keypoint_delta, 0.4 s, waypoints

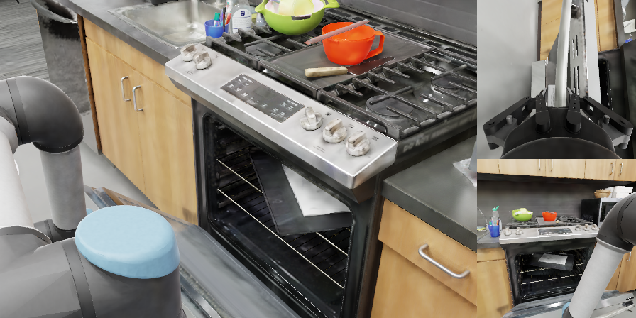R -348 971 1070, 50 38 78, 33 -91 24, 41. Camera 649, 0 52 85, 100 0 0

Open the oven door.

R486530488506487507499493502
